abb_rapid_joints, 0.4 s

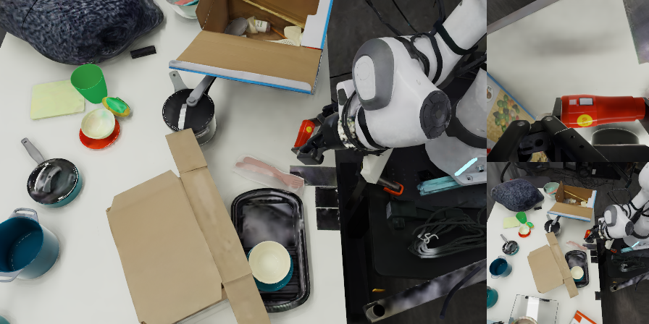R joints -3 -9 13 -167 -105 155 135, 358 26 66, 48 -34 -81, 43 90 -12, 74. Camera 438 498 854, 6 -46 -89, -100 -7 -3
MoveAbsJ [-2.5,-8.5,12.7,-167.2,-104.9,155.4,134.9], vmax, fine, tool0;
g_MoveTo 73.6;

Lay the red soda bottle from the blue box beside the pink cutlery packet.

MoveAbsJ [-4.0,0.8,10.9,-163.4,-123.7,155.4,150.6], vmax, fine, tool0;
g_MoveTo 55.5;
